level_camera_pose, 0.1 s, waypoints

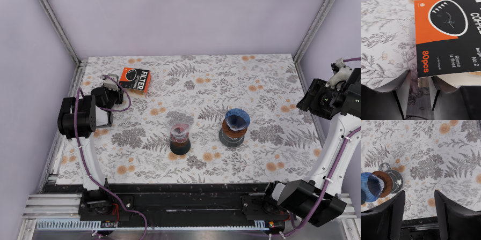R 404 665 440, 0 71 70, 94 24 -24, 47. L -314 927 718, 18 23 96, 98 6 -20, 28. Camera 953, -1 86 51, 100 2 0
R601666360500571570594524476047 L421732430518523596598506480028

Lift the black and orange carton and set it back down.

R601666360501571571594524476045 L421732430518523596598506480008
